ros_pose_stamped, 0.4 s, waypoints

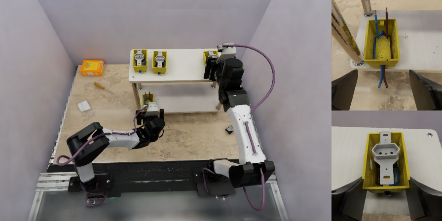R 392 -293 384, 97 0 -23, 0 -100 2, 60. L 323 3 115, 97 4 -23, 4 -100 -2, 86. Camera -166 -26 983, 50 -6 -87, -7 -100 3
right_pose: {position: {x: 0.3919, y: -0.2929, z: 0.3843}, orientation: {x: 0.783, y: 0.009, z: 0.621, w: 0.009}}
right_gripper: {position: 0.0602}
left_pose: {position: {x: 0.3231, y: 0.0030, z: 0.1149}, orientation: {x: -0.785, y: -0.011, z: -0.619, w: 0.019}}
left_gripper: {position: 0.0855}

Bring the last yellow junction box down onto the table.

right_pose: {position: {x: 0.3927, y: -0.2957, z: 0.3788}, orientation: {x: 0.772, y: -0.012, z: 0.635, w: 0.012}}
right_gripper: {position: 0.0198}
left_pose: {position: {x: 0.3232, y: 0.0028, z: 0.1151}, orientation: {x: -0.785, y: -0.011, z: -0.619, w: 0.018}}
left_gripper: {position: 0.0860}
